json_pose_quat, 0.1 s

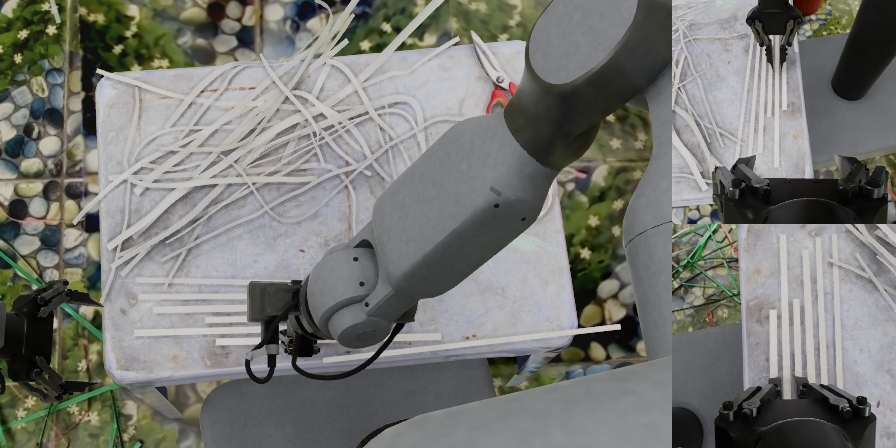R 251 70 18, 5 30 -95, 98 -18 -1, 13. L 266 277 142, -9 -46 -88, -98 20 0, 87. Camera 122 24 1121, 22 -5 -97, -22 -98 0
{"right": {"position": [0.251, 0.070, 0.018], "rotation": [0.102, -0.760, -0.631, -0.118], "gripper": 0.013}, "left": {"position": [0.266, 0.277, 0.142], "rotation": [0.187, 0.615, -0.751, 0.152], "gripper": 0.087}}

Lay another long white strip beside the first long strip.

{"right": {"position": [0.251, 0.070, 0.012], "gripper": 0.012}, "left": {"position": [0.266, 0.278, 0.142], "gripper": 0.088}}
